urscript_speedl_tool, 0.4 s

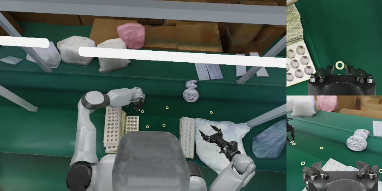R 429 1057 263, -33 57 75, 92 1 39, 89. L -32 1265 477, 0 100 -1, 36 1 93, 33. Camera 1280, 1 90 43, 100 -1 0

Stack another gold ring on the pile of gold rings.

speedl(in_tool([0.000, 0.000, 0.000, 0.00, 0.00, 0.00]), a=5) # right
rq_move(0) # right
speedl(in_tool([-0.001, -0.002, 0.008, 0.00, 0.00, 0.00]), a=5) # left
rq_move(164) # left
